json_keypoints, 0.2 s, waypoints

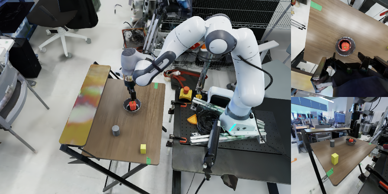R 625 -48 136, 0 -2 -100, -43 90 -2, 88. Camera 403 809 1174, 10 -63 -77, -99 -16 1
{"arm": {"points": [624.9, -46.3, 255.7, 648.7, -97.3, 136.7, 602.3, 0.4, 134.8]}}

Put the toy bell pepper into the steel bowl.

{"arm": {"points": [619.5, -45.9, 258.5, 642.8, -94.5, 138.4, 596.3, 3.2, 138.6]}}
